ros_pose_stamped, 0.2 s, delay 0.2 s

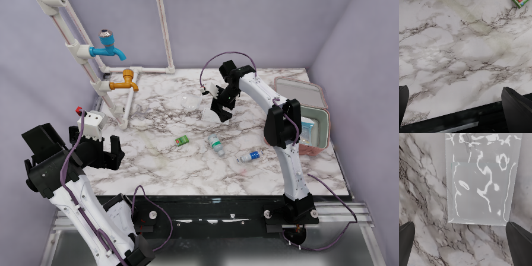R 439 -71 67, 1 41 -91, 97 -21 -8, 89. L 161 326 263, 74 -20 -64, -26 -97 1, 89. Camera -110 44 852, 49 -1 -87, -1 -100 0
right_pose: {position: {x: 0.4390, y: -0.0713, z: 0.0668}, orientation: {x: -0.767, y: -0.607, z: -0.134, w: 0.159}}
right_gripper: {position: 0.0889}
left_pose: {position: {x: 0.1609, y: 0.3260, z: 0.2634}, orientation: {x: 0.899, y: -0.116, z: 0.418, w: 0.057}}
left_gripper: {position: 0.0892}

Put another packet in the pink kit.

right_pose: {position: {x: 0.4602, y: -0.0686, z: 0.0488}, orientation: {x: -0.767, y: -0.605, z: -0.164, w: 0.139}}
right_gripper: {position: 0.0888}
left_pose: {position: {x: 0.1609, y: 0.3259, z: 0.2636}, orientation: {x: 0.899, y: -0.117, z: 0.419, w: 0.058}}
